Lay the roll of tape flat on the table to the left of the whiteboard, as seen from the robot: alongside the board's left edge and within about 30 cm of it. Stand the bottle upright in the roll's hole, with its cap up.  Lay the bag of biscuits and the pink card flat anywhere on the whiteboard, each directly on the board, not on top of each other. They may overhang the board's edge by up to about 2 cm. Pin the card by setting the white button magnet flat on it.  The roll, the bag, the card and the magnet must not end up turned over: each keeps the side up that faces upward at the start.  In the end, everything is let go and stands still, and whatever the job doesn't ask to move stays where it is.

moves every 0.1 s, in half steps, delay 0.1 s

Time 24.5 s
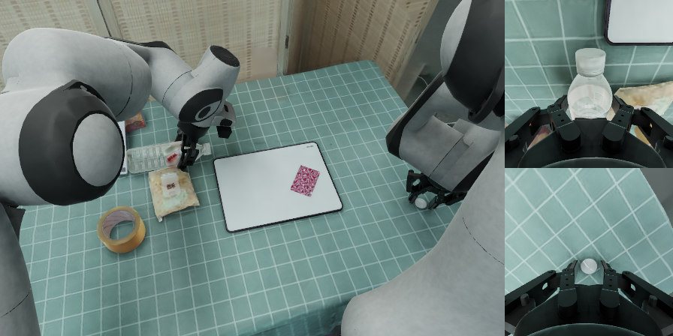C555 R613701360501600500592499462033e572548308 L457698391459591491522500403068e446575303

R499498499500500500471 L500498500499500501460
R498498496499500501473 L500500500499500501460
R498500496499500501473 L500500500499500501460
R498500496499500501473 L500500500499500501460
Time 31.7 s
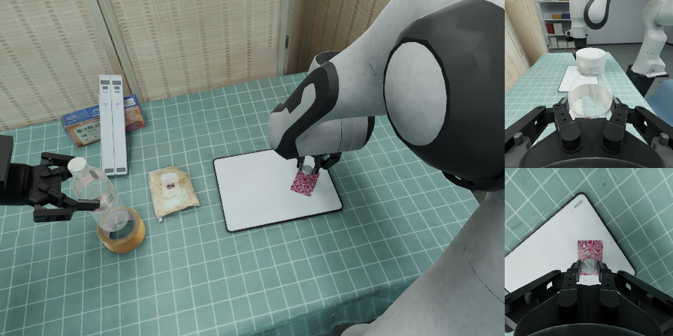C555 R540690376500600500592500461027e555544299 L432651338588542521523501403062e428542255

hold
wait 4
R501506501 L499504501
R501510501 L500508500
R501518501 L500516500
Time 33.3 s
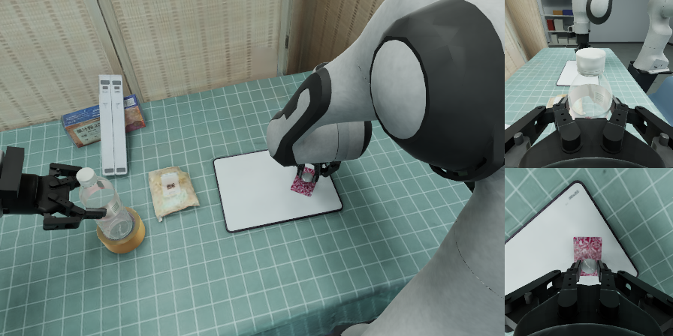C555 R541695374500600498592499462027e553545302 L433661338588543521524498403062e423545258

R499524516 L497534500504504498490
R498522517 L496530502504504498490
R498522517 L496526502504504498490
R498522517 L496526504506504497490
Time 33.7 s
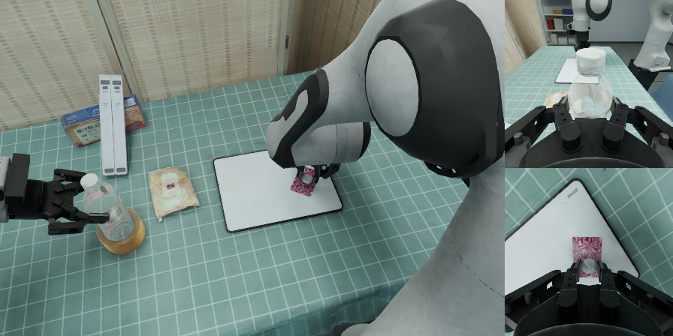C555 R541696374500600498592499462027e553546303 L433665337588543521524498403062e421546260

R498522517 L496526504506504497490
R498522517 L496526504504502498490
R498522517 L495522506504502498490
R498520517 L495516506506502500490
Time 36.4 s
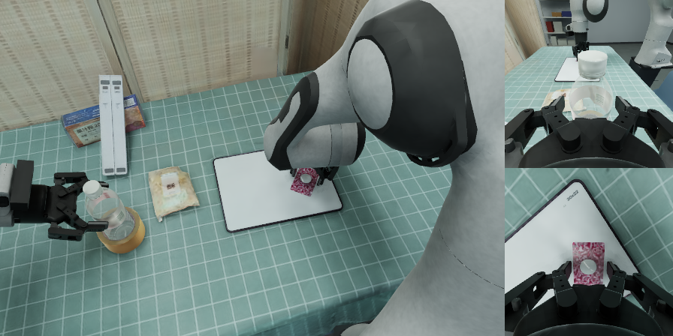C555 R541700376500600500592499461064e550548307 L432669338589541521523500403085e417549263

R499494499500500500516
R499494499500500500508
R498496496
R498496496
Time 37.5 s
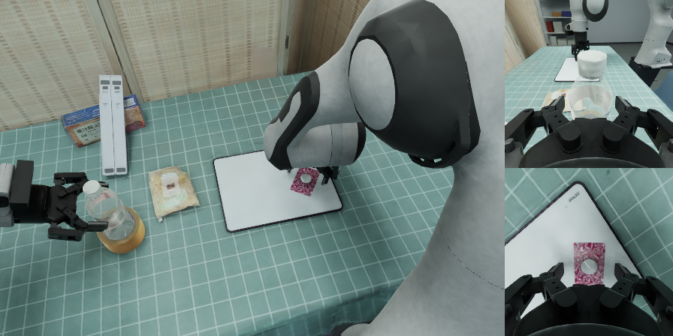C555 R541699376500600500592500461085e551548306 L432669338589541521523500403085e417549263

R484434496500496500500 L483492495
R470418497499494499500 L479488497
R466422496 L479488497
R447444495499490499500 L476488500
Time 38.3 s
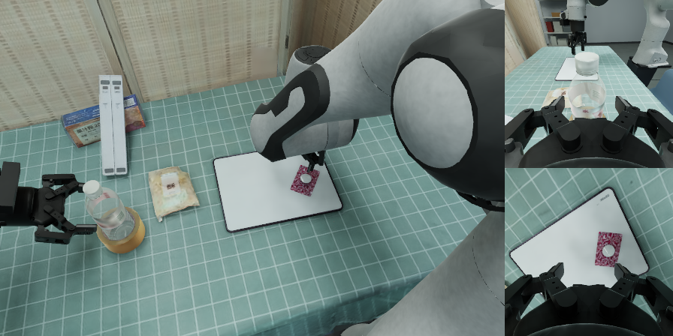C555 R529685375498600502595502470085e555543295 L428667335589542521523500403085e417548262

R430506514497484494500 L472486504
R417510516497482494500 L466484502
R436512517497486494500 L472486504
R431516519497486494500 L469486504
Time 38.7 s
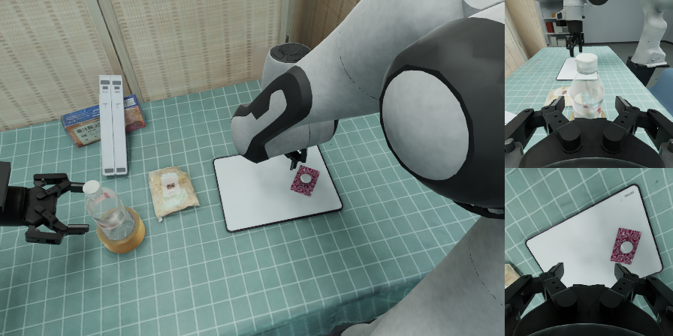C555 R516684375498600502598502480085e552543295 L424665334589542521522501403085e417548261

R427516520497484494500 L468484503
R415516519497482494500 L463482502
R433516520497486494500 L469486504
R429516519497484494500 L469484504
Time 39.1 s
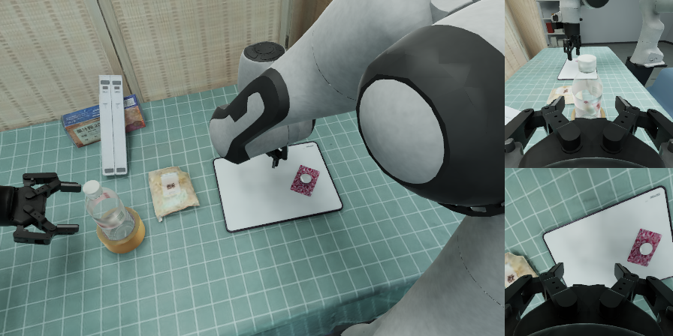C555 R505684375498600502599503488085e548544297 L420664334589541521522501403085e416548260

R424516520497482494500 L468482503
R413516521497480494500 L465478503
R433516520497484494500 L472482504
R430518520497482494500 L472480504
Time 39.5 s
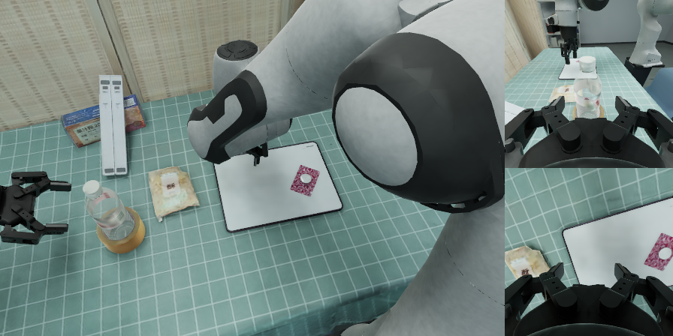C555 R494684375498600502600503497085e544546299 L416661333589541521522501403085e415548259

R426518522497480494500 L472476504
R412516522497478494500 L469472501
R430516520497482494500 L473478503
R426518522498482493500 L475478504
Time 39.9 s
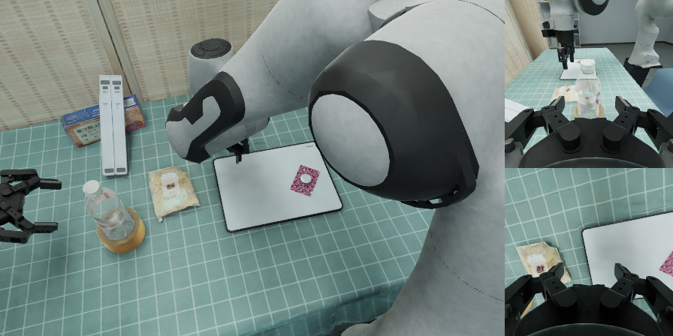C555 R485684376498600501600502504085e540548301 L414659332589541521522501403085e415547258

R423520522498480493500 L476476505
R412518522498476493500 L475472504
R430518520497482494500 L479478505
R424520520497480494500 L479478505
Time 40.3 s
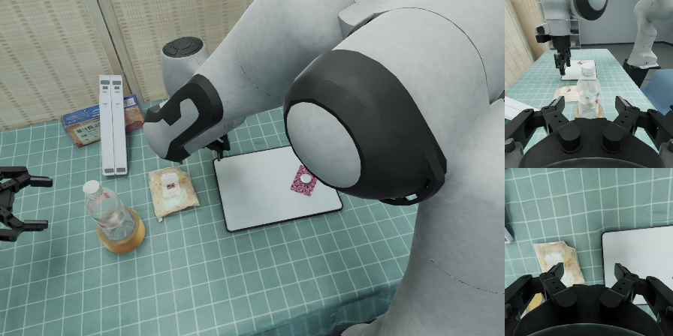C555 R472683376498600501599502514085e535552304 L410655331589541521522501403085e416547257

R420522522497478494500 L480480504
R410522524498476496500 L480478504
R429522522498482496500 L482482505
R433530520500482494500 L483484506
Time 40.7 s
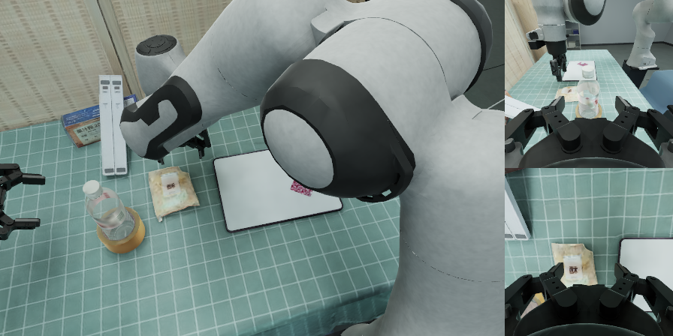C555 R462684377498600501597502522085e531555306 L409652331589541521522501403085e416547256

R441536520498482493500 L485486505
R443540521498482493500 L485486505
R447538519497484494500 L486488506
R456536519498486496500 L486488506
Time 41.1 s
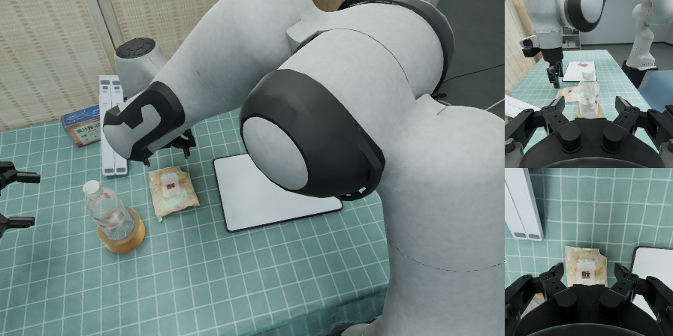C555 R452686377498600501595501531085e526559309 L407650331589541521522501403085e417546256

R468536520498488496500 L488490508
R481538518500490494500 L489490506
R487538518500492494500 L489492506
R489538515500494494500 L489492506
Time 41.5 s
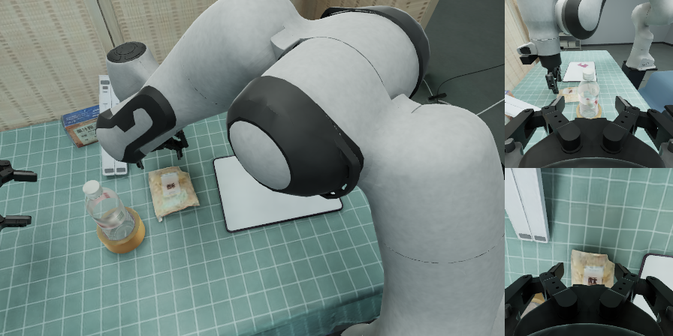C555 R448689378498600501594501535085e523563311 L406649331589541521522501403085e417546256

R489536515498494496500 L489492506
R488536513500494497500 L489492506
R488532513500494497500 L489492506
R489526515 L490494508
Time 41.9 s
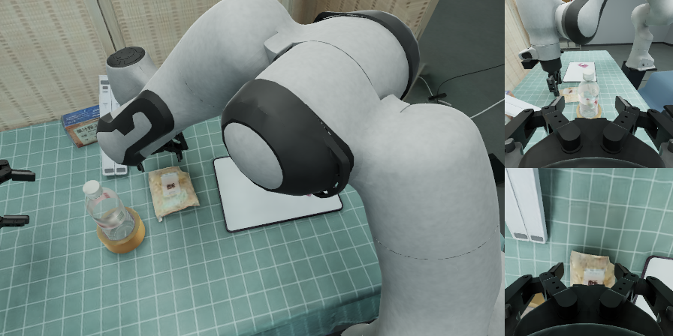C555 R448692378499600500593501536085e522564312 L406648330589541521522501403085e417546255

R489522515 L492496506
R491518516 L492496506
R491518516 L492496506
R494516513 L493498507
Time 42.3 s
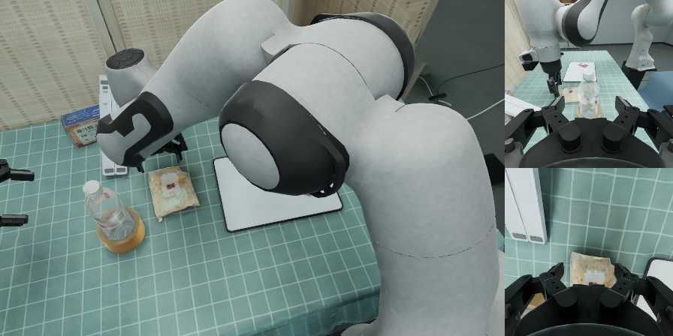C555 R447693378499600500593500537085e521566313 L405648331589541521523501403085e417546255

R495514509 L495500506
R499508504 L499502504
L500504503
R503496500 L501504501
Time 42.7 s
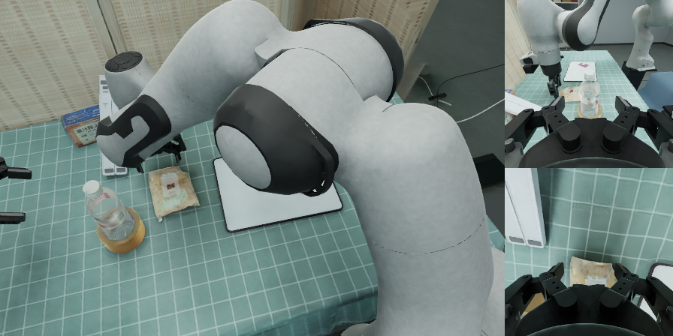C555 R446695380500600500593500538085e520568314 L405647331588542521523500403085e417546255

R503494500 L501504501
R504494498 L500504503
R506496497
R506496497
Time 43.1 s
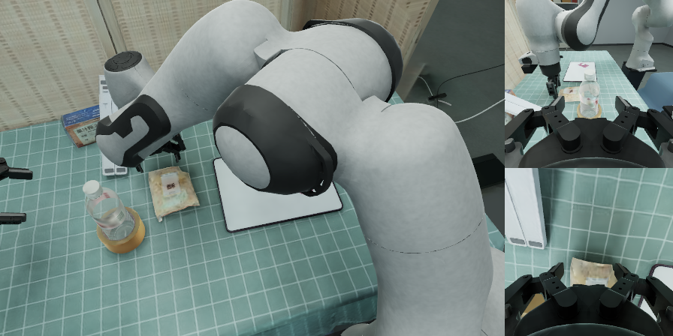C555 R446695380500600500593500538085e520568314 L405648331589541521523500403085e416546256

R506496497
R504496498
R504496498
R504496498
R504502498
R503508500
R503520500500502500500
R503530500
R503532500
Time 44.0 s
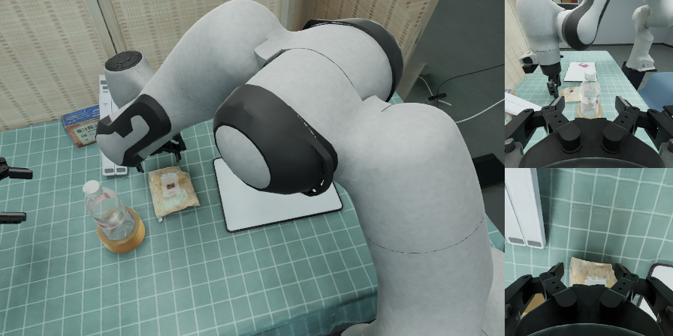C555 R446695380500600500593500538085e520568314 L405648331589541521523500403085e416546256

R501536501
R500536503
R496536504
R495534506
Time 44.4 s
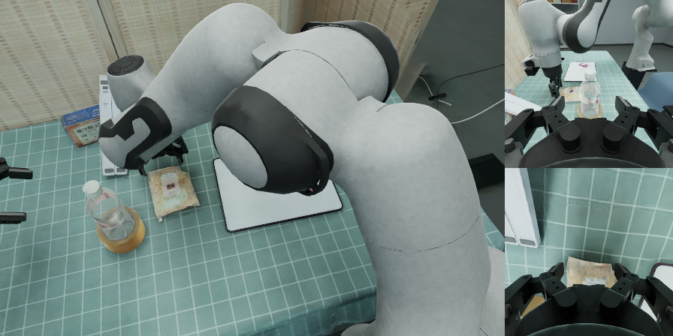C555 R447698379502600499593499538085e519569315 L405648331589541521523500403085e416546256

R493534507
R492534509
R491530510504502504500
R489524509504502504500
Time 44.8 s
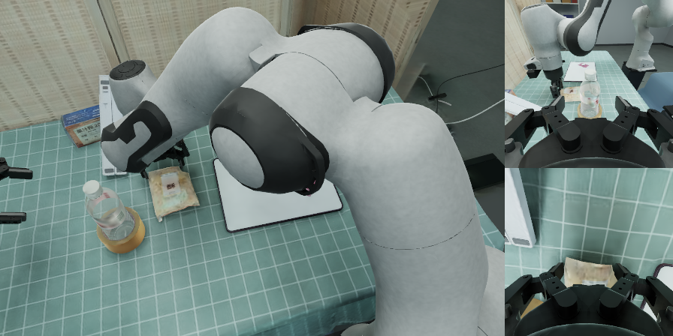C555 R448701379502600498593499538085e519570316 L405648331589541521523500403085e416546256

R489520509504502504500
R489516509504502504500
R489516509504502504500
R489516509
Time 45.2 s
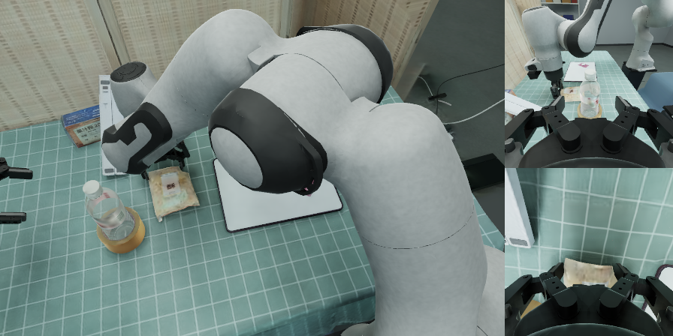C555 R448702379502600499593499538085e518571316 L405648331589541521523500403085e416546256

R492514509
R495512506
R494506503
R496504502
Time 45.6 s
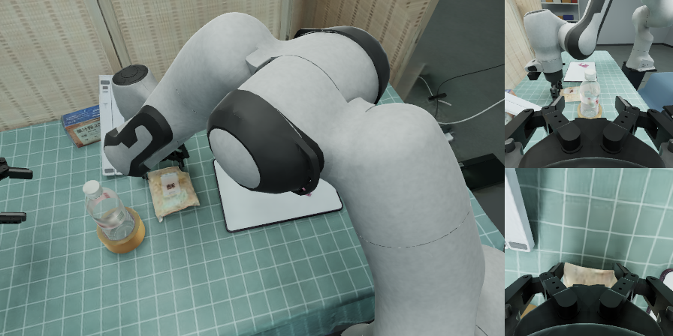C555 R447703380500600500593500538085e518572316 L405648331589541521523500403085e416546256

hold
hold
hold
hold
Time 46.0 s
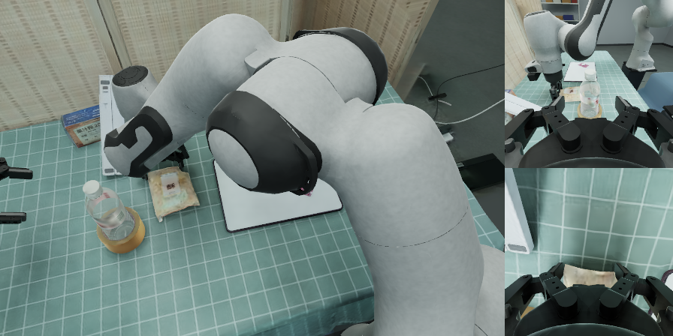C555 R447704380500600500593500537085e518572317 L405648331589541521523500403085e416546256

hold
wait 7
R503498500500500500460
R503498500500500500460
R503498500500500500460
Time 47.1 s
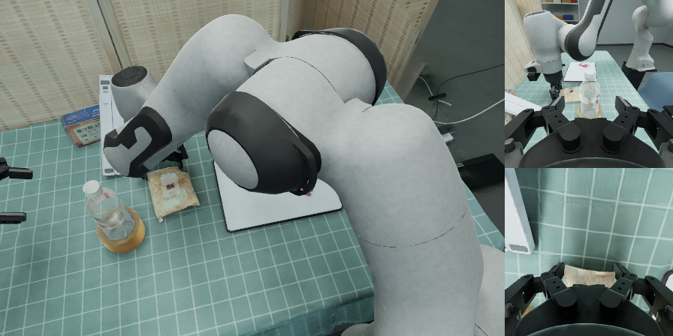C555 R446704380500600501593500537078e517572317 L405648331589541521523500403085e416546256

R506500497499500499460
R506502497499500499460
R506502497499500499460
R506500497
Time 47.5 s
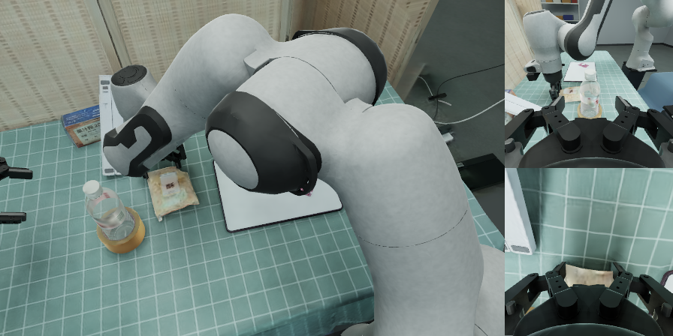C555 R446704380500600501593500537073e518572317 L405648331589541521523500403085e416546256

R506500497
R506500497
R506500497
R508480497
R511458497
R537448501
R560438506
R574438505
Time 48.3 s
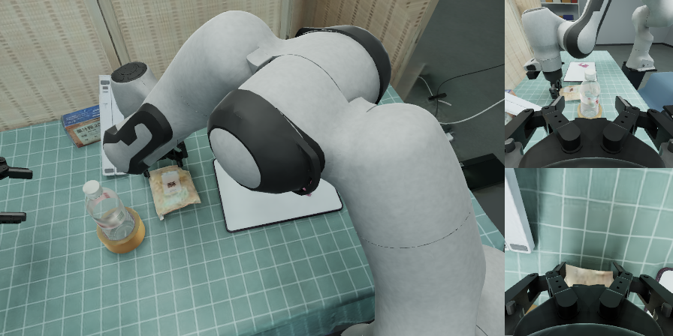C555 R448701381501600500593499536073e519570316 L405648331589541521523500403085e416546256

R591450504
R598460503
R600470500
R572476498
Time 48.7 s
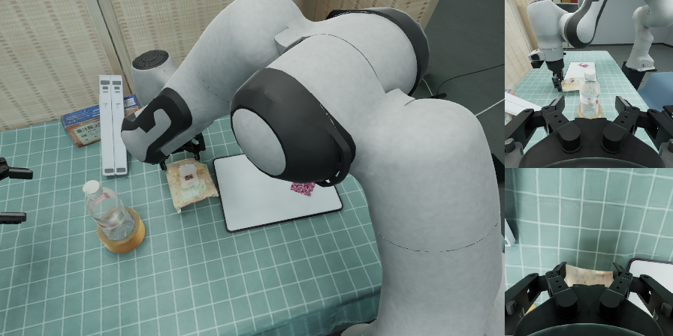C555 R461697383502600499594498535073e525564315 L405648331589541521523500403085e416546256

R569480501503498506490
R571480502505498507490
R582480505505498507490
R564480504505496507490
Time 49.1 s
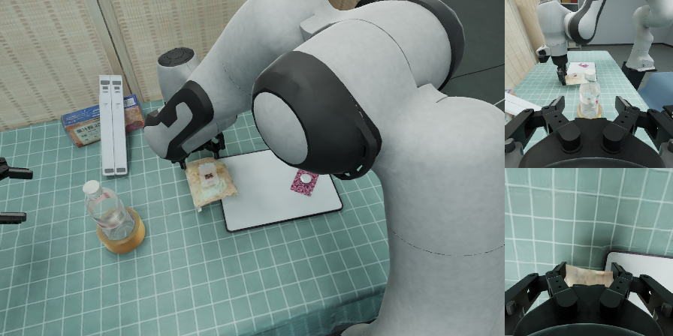C555 R473696383503600499594498534073e530560314 L405648331589541521523500403085e416546256

R568480505505496507490
R568480505505496507490
R568482505505496507490
R564484507505496507490
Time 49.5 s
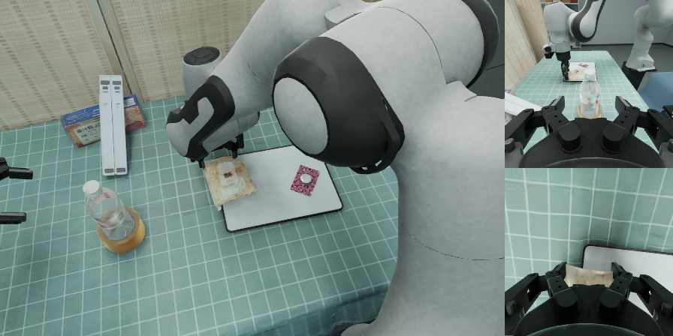C555 R485696384503600499594498534073e535557314 L405648331589541521523500403085e416546256

R550494505505496507490
R533502503505496507490
R520506502505498507490
R511508502505498507490
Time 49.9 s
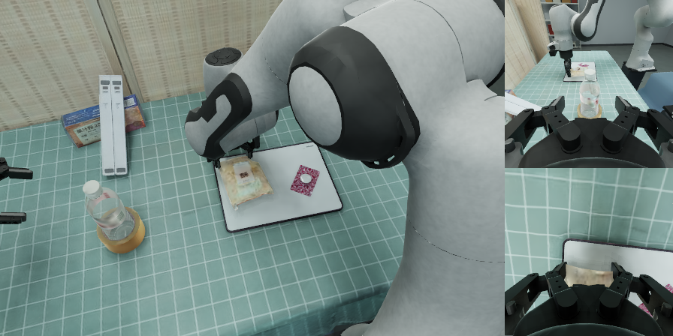C555 R494697385503600499594498534073e538556314 L405648331589541521523500403085e416546256

R507506507505496507490
R506506508503496506490
R502504510503496506490
R498508511505496507490
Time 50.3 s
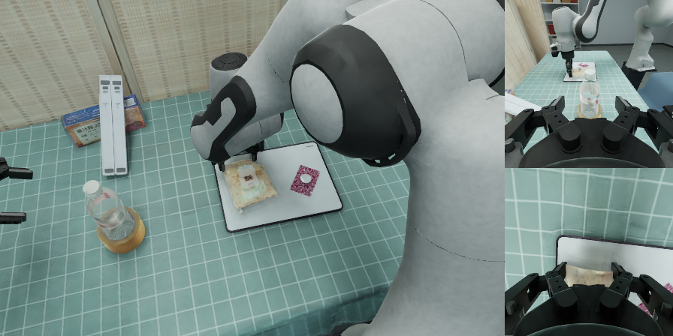C555 R496699384503600498594498534073e539556314 L405648331589541521523500403085e416546256

R494512513505498507490
R492514512505498507490
R492510512503498506490
R492506512503498506490
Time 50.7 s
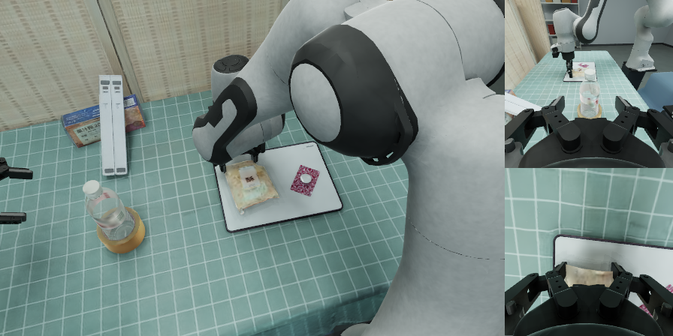C555 R497700384503600499594498534073e539556315 L405648331589541521523500403085e416546256

R491502513505498507490
R489500515505498507490
R489498515505498507490
R491498513505498507490
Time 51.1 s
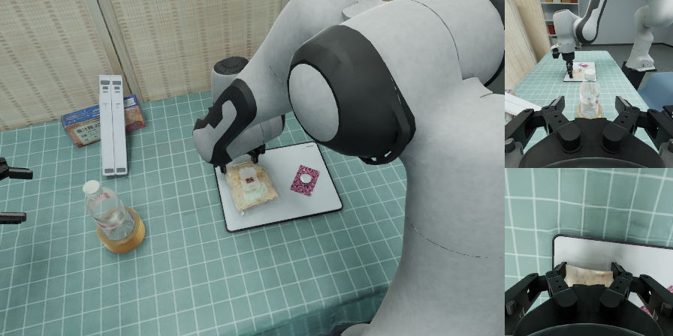C555 R497701384503600499594498534073e539557315 L405648331589541521523500403085e416546256

R492500509503498506490
R493500505
R494502500
R494500497
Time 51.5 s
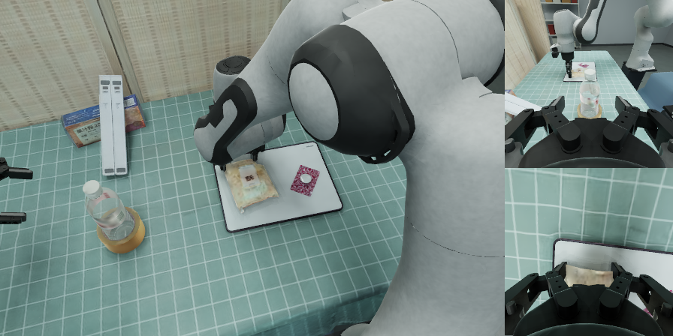C555 R496701386501600501594499535073e539557316 L405648331589541521523500403085e416546256

R494500497
R496500499
hold
hold
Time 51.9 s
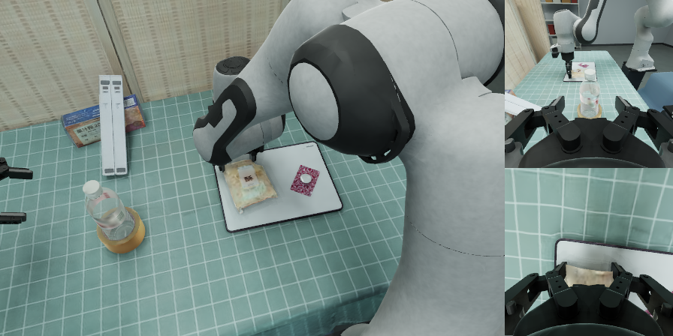C555 R496701385500600500594500535073e539557316 L405648331589541521523500403085e416546256

hold
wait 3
R500500500500500500514
R500500500500500500512
R500500500500500500512
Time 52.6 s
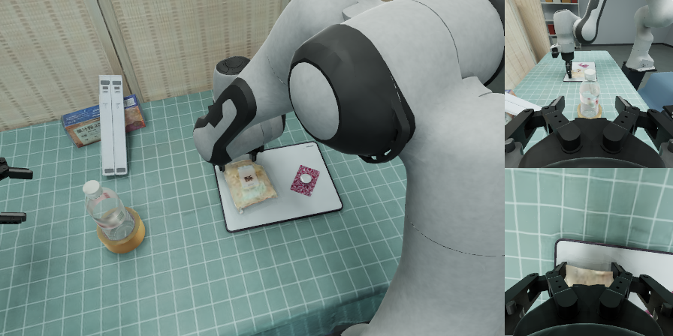C555 R496701385500600500594500535075e539557316 L405648331589541521523500403085e416546256

R500500500500500500507
hold
hold
hold
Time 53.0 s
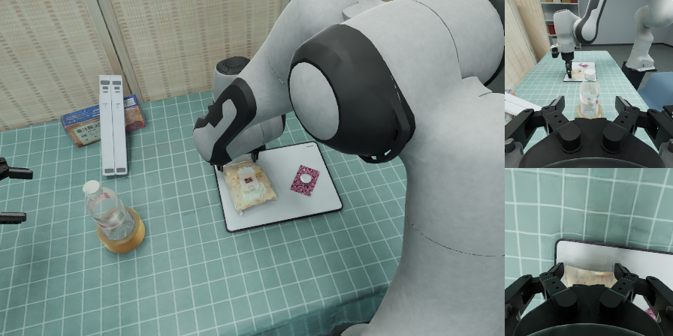C555 R496701385500600500594500535084e539557316 L405648331589541521523500403085e416546256

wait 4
R497498506
R494496513
R490476523
R486458533
R487420532
R491384524
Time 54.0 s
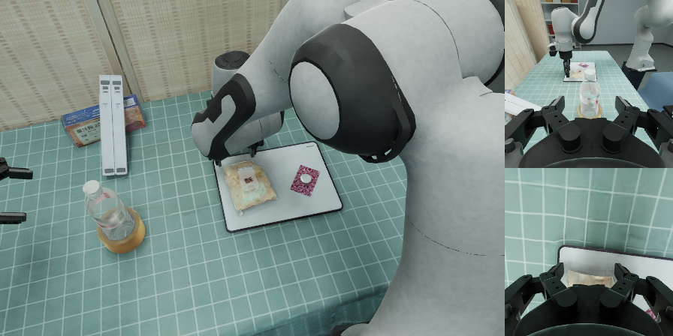C555 R494698389499600502594500535084e539556315 L405648331589541521523500403085e416546256

R495360512
R500348500
R507368490
R509392484
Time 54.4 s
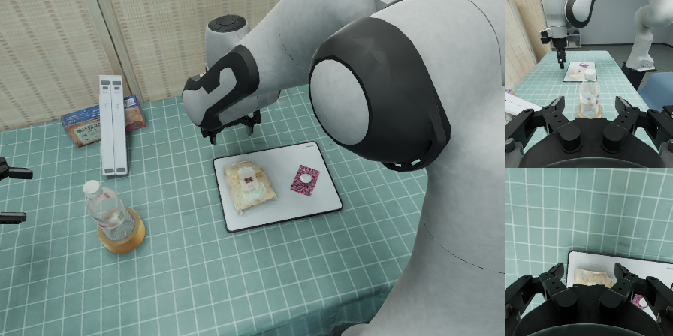C555 R492681393499600502594500535084e543552310 L405648331589541521523500403085e416546256

R511434483
R511468483494500497500
R511488485494500497500
R509498487494500497500
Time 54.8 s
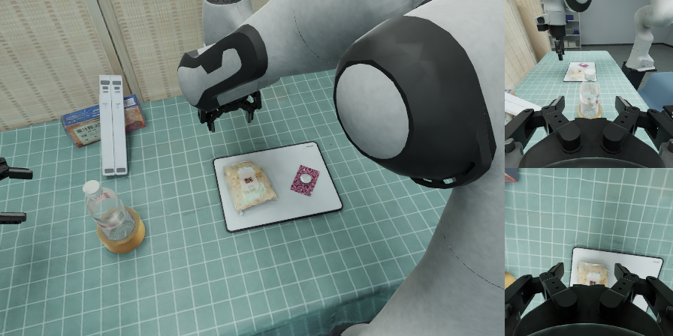C555 R492670393499600503594500535084e546548304 L405648331589541521523500403085e416546256

R509498487496500496500
R508498488
R507496490
R504494493
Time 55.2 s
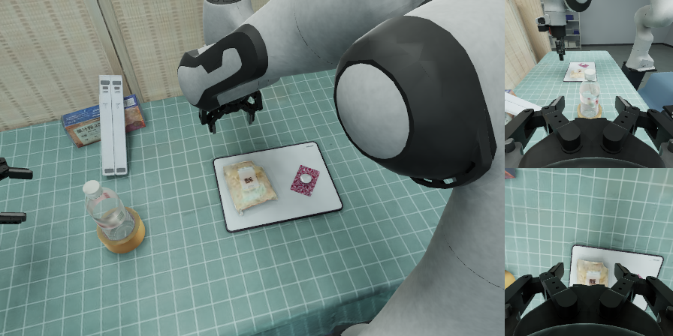C555 R493670392500600501594500535084e546548304 L405648331589541521523500403085e416546256

R503494497
R501494499
R500494500
hold
